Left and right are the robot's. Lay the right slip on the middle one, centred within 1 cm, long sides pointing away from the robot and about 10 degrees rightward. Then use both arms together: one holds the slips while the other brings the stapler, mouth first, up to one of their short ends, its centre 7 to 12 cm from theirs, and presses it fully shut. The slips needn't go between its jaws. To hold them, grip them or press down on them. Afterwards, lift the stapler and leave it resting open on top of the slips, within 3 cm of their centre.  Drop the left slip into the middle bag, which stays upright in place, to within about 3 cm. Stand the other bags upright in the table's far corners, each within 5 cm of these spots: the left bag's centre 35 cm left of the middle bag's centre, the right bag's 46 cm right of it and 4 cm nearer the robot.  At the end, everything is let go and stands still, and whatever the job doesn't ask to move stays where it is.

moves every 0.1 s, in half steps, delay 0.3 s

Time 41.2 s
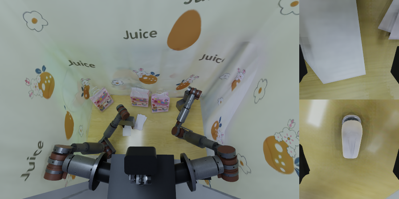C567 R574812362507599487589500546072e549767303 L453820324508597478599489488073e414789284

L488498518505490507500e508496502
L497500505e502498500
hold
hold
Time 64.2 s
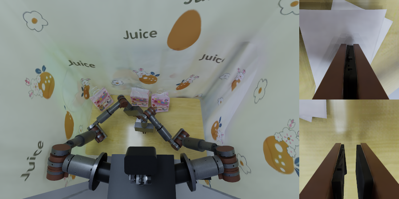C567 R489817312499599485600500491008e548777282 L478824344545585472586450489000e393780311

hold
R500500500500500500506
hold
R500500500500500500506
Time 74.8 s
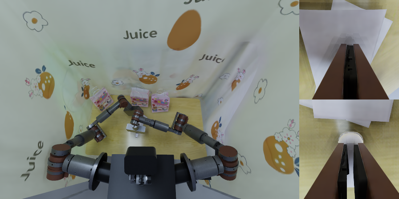C567 R474820313500600499599500483004e549762305 L479824344546585472586450489000e392779312

R497468493 L494458501500500500536
R499482496502500500531 L498474502500500500519
R498494500502500500531 L502494502
R500498500500498500512e503490513
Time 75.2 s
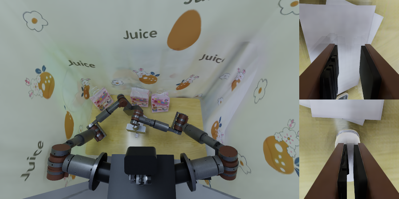C567 R474818313501600499599499483004e549761306 L478819344545585472586451489027e392778313

Re504490511
hold
hold
hold
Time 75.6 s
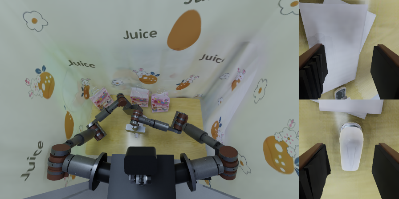C567 R473815312500600499599500484036e549760307 L478817344545585472586451489037e392777314

hold
L499492504502498498500e503504495
L494470517509494498500e516512481
L483450533513486497500e534520466
L467438542513476495500e547526453
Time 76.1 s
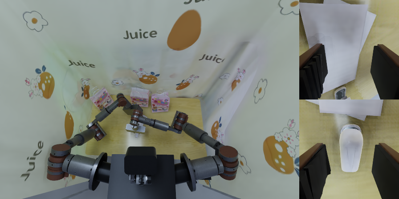C567 R473815312500600500599500484036e549760307 L477816345545585472586451489037e393778313

L438438542511464496500e557526443
L412452530504454499500e560524437
L398470509496450501500e560518437
L399492487489452502500e555512442
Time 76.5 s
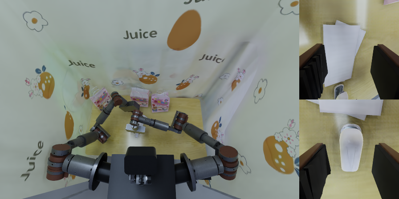C567 R473815312500600500599500484036e549759307 L473807352548586485587450494037e399781308

L415502476487462501500e543508454
L449504481491476502500e524502474
L484502490496492501500e510500490
hold
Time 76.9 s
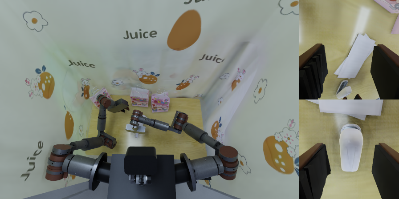C567 R473815312500600500599500484036e549759307 L451800354549587502584452525037e411785294

hold
hold
hold
R501518496500502500500
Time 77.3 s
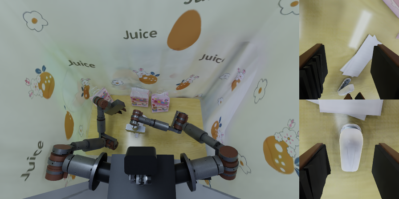C567 R473815312500600500599500484036e549760307 L445800352548588503581454536037e414785291

R501534494
R502538492498502500500
R502538492500504500500
R501530494
R501524496
R500512498498500500495
